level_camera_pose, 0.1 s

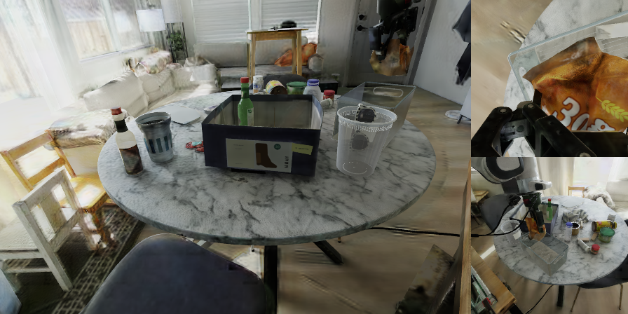R 423 110 720, 26 96 12, -86 29 -41, 70. Camera 339, -3 49 87, 100 6 0
R606528430526596512414529459070

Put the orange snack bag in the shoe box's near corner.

R592528430526596512413529459070
